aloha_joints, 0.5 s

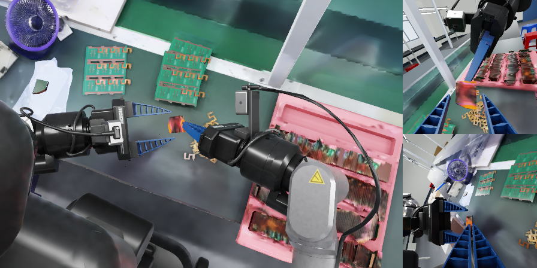R joints -3 -46 1 -113 77 -71 75, 293 -103 229, 12 89 -43, 51 -43 -74, 3. L joints -17 49 -68 -125 -64 19 16, 279 -61 218, 55 -82 -14, -82 -50 -28, 50. Camera 135 -205 871, 23 11 -97, 41 -91 0
[-0.303, 0.847, -1.187, -2.187, -1.112, 0.337, 0.281, 0.49, -0.049, -0.797, 0.021, -1.971, 1.347, -1.237, 1.317, 0.03]

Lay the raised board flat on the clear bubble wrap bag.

[-0.346, 0.817, -1.206, -2.158, -1.070, 0.355, 0.303, 0.49, -0.047, -0.825, 0.040, -1.975, 1.326, -1.205, 1.311, 0.00]
